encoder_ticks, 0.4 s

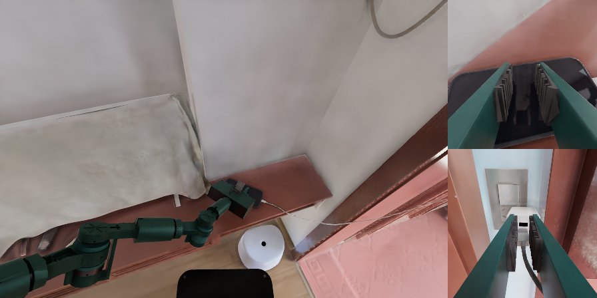R joints -94 0 -21 -50 105 -110 44, 401 -838 430, 95 30 0, 30 -95 0, 12. L joints 51 106 2 -32 17 35 -92, 467 -81 37, 64 -44 -63, -57 -82 -1, 23. Torso joints 41. Base. Camera 63 -3 832, 61 0 -79, -1 -100 -1
976,2043,1811,1483,3245,793,2547,12,2623,3257,2076,1681,2245,2443,1005,23,41,0,0,2048

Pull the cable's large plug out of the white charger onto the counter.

965,2046,1804,1485,3259,780,2550,0,2624,3256,2076,1679,2245,2443,1006,21,41,0,0,2048
